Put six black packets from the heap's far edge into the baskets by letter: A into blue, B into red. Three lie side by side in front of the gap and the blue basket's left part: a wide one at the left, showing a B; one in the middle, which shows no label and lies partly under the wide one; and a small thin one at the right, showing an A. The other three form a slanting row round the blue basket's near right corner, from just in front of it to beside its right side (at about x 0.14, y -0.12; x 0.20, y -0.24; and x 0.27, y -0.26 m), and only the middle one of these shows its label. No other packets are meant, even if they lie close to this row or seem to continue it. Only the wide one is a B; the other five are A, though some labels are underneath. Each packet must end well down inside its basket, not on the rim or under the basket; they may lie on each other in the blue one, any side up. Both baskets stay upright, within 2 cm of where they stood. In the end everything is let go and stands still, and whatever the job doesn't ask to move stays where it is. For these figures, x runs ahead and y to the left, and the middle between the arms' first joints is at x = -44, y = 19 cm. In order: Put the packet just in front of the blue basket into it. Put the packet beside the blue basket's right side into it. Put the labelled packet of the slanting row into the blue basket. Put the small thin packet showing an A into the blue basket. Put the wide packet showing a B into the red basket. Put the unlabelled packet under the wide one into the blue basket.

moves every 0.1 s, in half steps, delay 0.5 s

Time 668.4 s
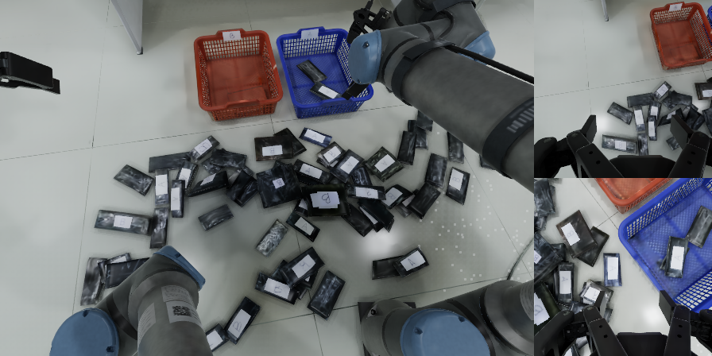C565 R555637374474596512543500590067 L407582320497587549600502503088

hold
R496514504
R486552517
R472604529
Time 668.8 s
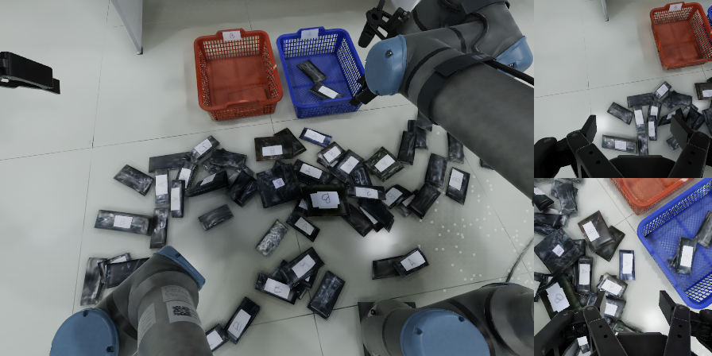C565 R556631363471595513540500591067 L407582320497587549600502503088

R464650532
R459676525
R462682513
R467670499
R477638492
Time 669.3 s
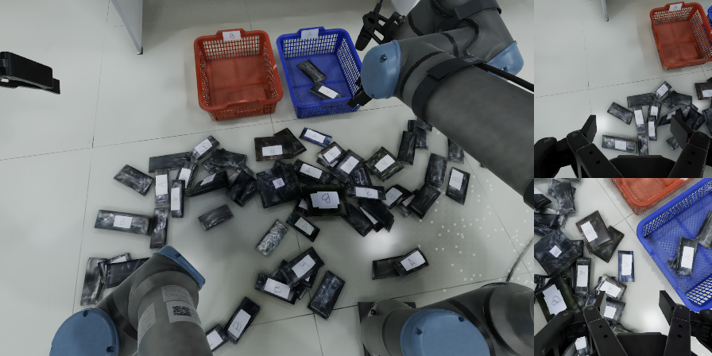C565 R554636365471595513540500591067 L407582320497587549600502503088

R487590490
R494540494
R500510497
R499502499
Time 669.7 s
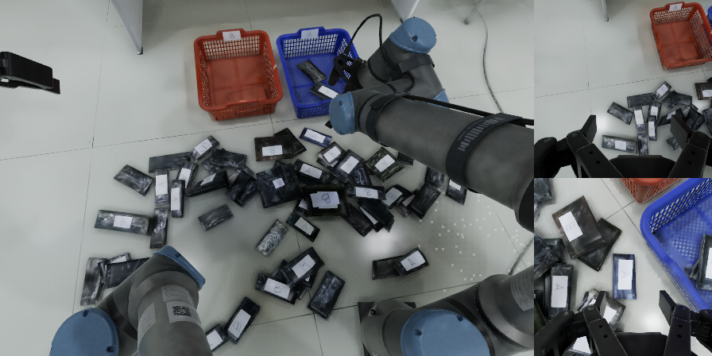C565 R547666369471595513540500592067 L407582320497587549600502503088

hold
hold
hold
hold
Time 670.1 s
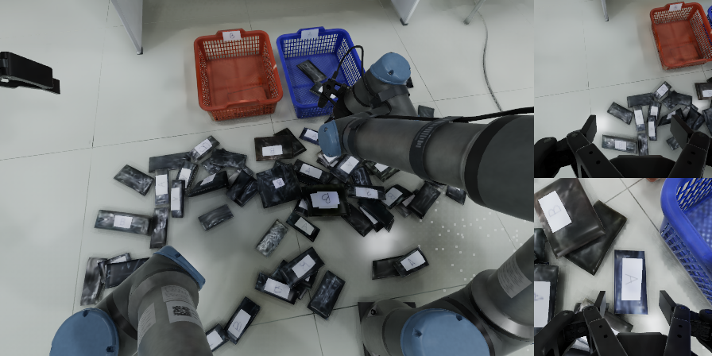C565 R545681368471595513540500591067 L407582320497587549600502503088

R499512501
R496522501
R492532503
R490532504
R494522503
R494518503
R494516503
R494516503
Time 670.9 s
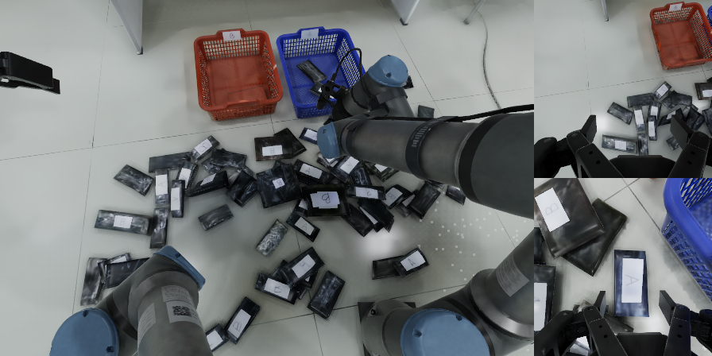C565 R544683368471595513540500592067 L407582320497587549600502503088

R496510501
R499502501500500500460
R499502501500500500460
R500500500500500500460
